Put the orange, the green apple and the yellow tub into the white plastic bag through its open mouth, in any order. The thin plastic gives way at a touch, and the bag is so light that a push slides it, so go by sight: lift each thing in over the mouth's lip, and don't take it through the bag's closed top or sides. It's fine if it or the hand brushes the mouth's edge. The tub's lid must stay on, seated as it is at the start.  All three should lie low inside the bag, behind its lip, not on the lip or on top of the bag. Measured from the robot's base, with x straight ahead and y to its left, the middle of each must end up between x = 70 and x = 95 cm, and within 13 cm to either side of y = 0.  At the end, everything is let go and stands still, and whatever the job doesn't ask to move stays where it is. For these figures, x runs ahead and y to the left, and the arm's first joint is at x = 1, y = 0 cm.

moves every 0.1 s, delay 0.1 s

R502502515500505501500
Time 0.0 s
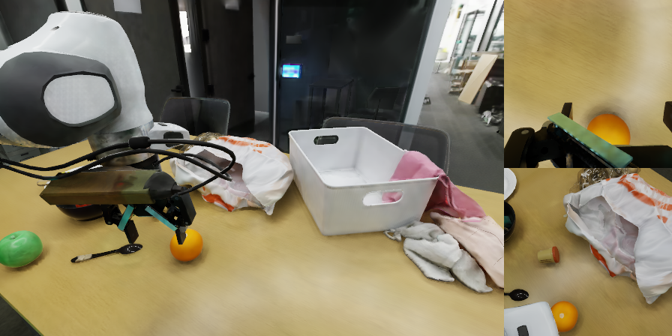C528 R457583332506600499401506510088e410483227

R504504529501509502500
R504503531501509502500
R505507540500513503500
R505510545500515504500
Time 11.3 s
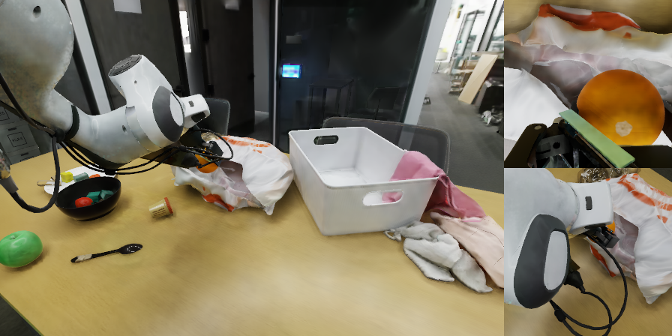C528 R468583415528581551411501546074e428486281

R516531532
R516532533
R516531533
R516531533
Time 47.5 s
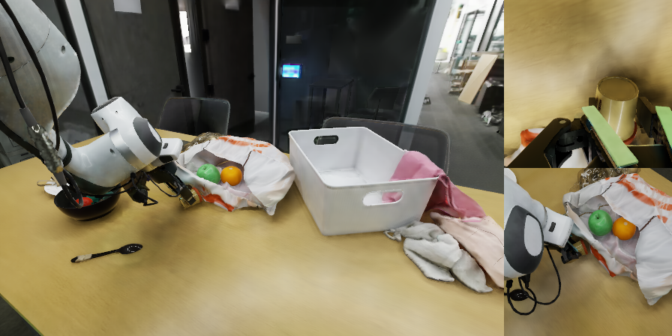C528 R450610408533590529436499577042e425490291

R500501503500500500460
R500500501500500500460
R500500500500500500460
hold
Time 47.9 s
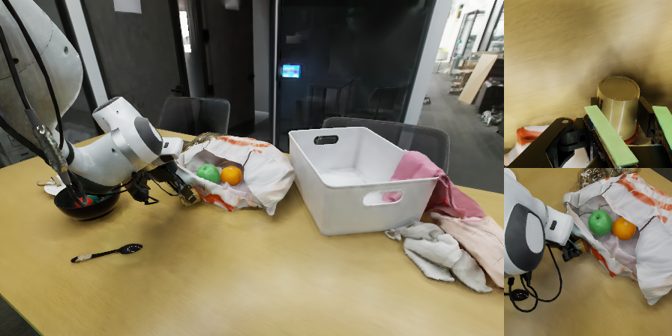C528 R450610409534589529436499577040e425491292

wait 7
R500498502499499500518
R499495505499498500518
R499498505499499500518
R499501505499499500512
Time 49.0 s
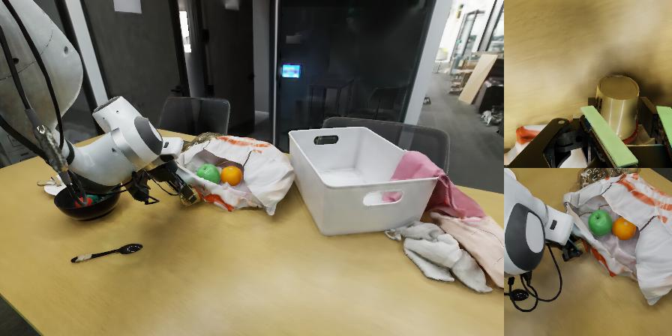C528 R450610410534589530436499577050e425491292

R499503503
R499503502
hold
hold
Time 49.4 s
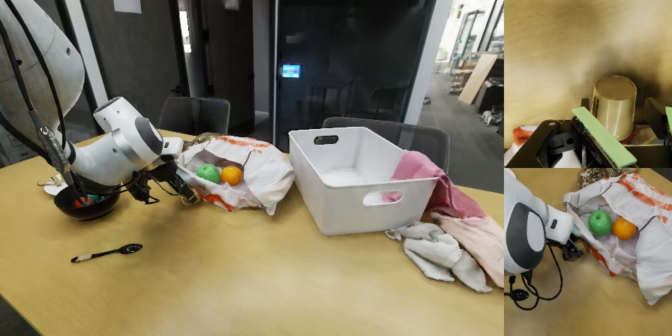C528 R450611410534589530436499576057e425491293

hold
hold
hold
hold
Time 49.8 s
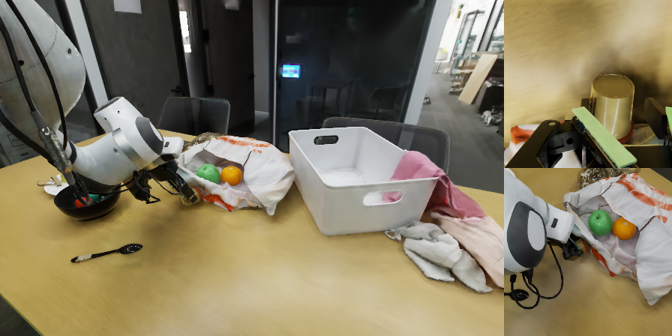C528 R450611411534589530435499576057e425491293

hold
hold
hold
hold
